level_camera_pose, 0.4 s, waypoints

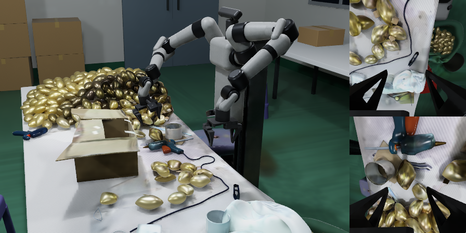R -120 715 1908, 23 97 2, -87 22 -44, 90. L 181 635 1455, 1 100 -2, 94 0 35, 89. Camera 828, 0 34 94, 100 0 0
R470679727523597502413522456090 L545659614501600498594500535089

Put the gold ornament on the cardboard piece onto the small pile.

R470679727523597502413522456089 L545658613501600498594500535089
